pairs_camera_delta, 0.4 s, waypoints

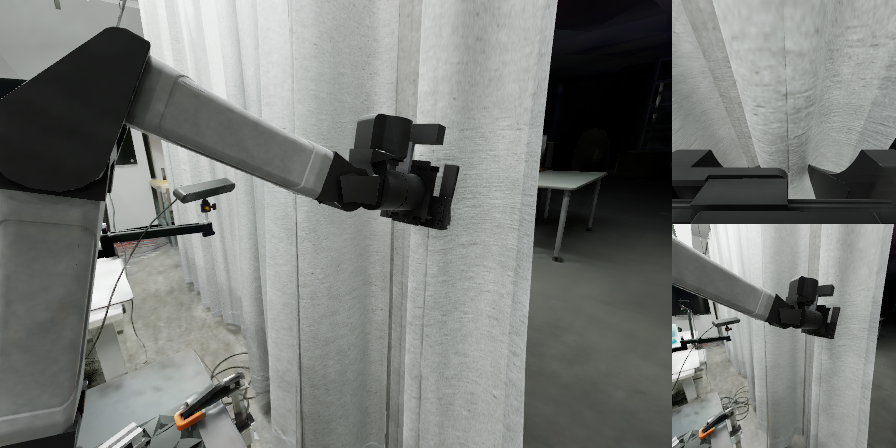R 167 -11 547, 66 -4 75, 74 20 -64, 69. Camera 408, -3 -96 -26

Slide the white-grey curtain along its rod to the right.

position x=+57 y=+24 z=-68 rotation rx=-2.6 ry=+9.0 rz=+0.0 grip=-5
